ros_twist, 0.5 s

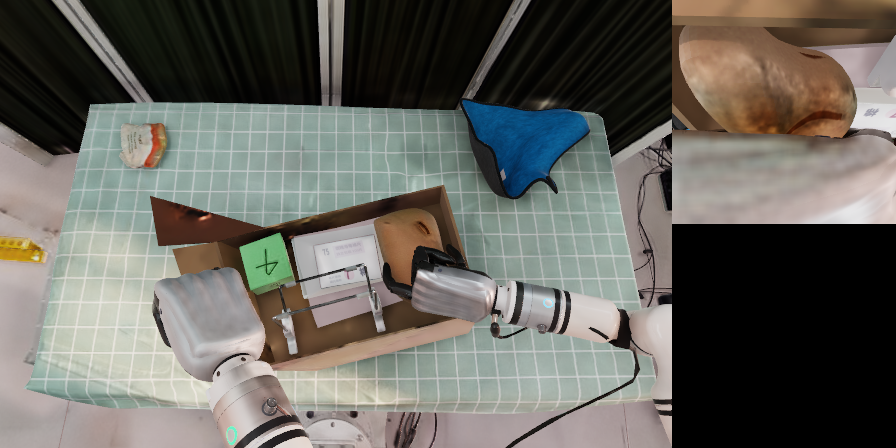R 439 -123 196, 59 18 -79, -28 96 0, 96, tips -23 73 141, -29 156 143, -35 81 90, -47 85 70, -64 83 60. L 325 151 343, 0 -2 -100, 96 26 0, 24, tips 31 96 116, 53 118 134, 46 80 79, 61 79 68, 78 78 56. Camera 301 20 844, 28 -1 -96, 3 -100 2

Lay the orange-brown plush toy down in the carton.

right_twist: {linear: {x: -0.001, y: 0.000, z: 0.097}, angular: {x: 0.00, y: 0.00, z: 0.00}}
right_gripper: {position: 0.104}
right_thumb: {thumb_x: 0.000, thumb_y: 0.000, thumb_z: 0.000}
right_index: {index_x: 0.000, index_y: 0.000, index_z: 0.000}
right_middle: {middle_x: 0.000, middle_y: 0.000, middle_z: 0.000}
right_ring: {ring_x: 0.000, ring_y: 0.000, ring_z: 0.000}
right_little: {little_x: 0.000, little_y: 0.000, little_z: 0.000}
left_twist: {linear: {x: 0.000, y: 0.000, z: 0.000}, angular: {x: 0.00, y: 0.00, z: 0.00}}
left_gripper: {position: 0.030}
left_thumb: {thumb_x: 0.000, thumb_y: 0.000, thumb_z: 0.000}
left_index: {index_x: 0.000, index_y: 0.000, index_z: 0.000}
left_middle: {middle_x: 0.000, middle_y: 0.000, middle_z: 0.000}
left_ring: {ring_x: 0.000, ring_y: 0.000, ring_z: 0.000}
left_little: {little_x: 0.000, little_y: 0.000, little_z: 0.000}
